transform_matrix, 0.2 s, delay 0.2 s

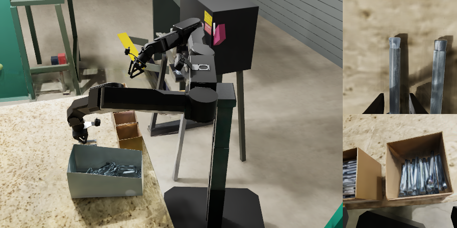R 475 -296 190, 59 37 -72, 24 -93 -29, 99. L 670 67 20, -13 -18 -98, -27 95 -13, 23. Base. Camera 191 1557 1203, 3 -83 -56, -100 -4 0
right matrix: 0.773 0.237 0.589 0.475 -0.001 -0.927 0.374 -0.296 0.635 -0.289 -0.716 0.190; gripper: 0.099
left matrix: -0.953 -0.271 -0.131 0.670 -0.247 0.953 -0.176 0.067 0.173 -0.135 -0.976 0.020; gripper: 0.023
base: 0.000 0.000 0.000

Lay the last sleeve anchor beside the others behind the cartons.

right matrix: 0.772 0.236 0.590 0.475 -0.001 -0.928 0.372 -0.296 0.635 -0.288 -0.716 0.190
left matrix: -0.953 -0.287 -0.101 0.672 -0.272 0.953 -0.136 0.077 0.136 -0.102 -0.986 0.061; gripper: 0.024
